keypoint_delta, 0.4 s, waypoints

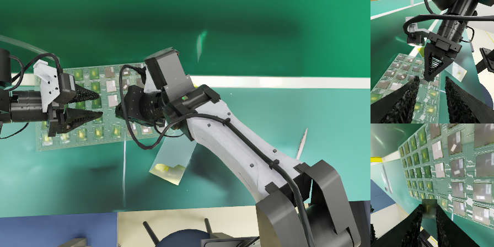R -62 639 198, -67 74 10, 74 68 -4, 23. L -114 574 188, 91 37 18, 26 -17 -95, 43. Camera 712, 12 96 26, 99 -12 0

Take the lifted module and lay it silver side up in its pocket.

R533489505463428500428429498 L517505500512459504510461513
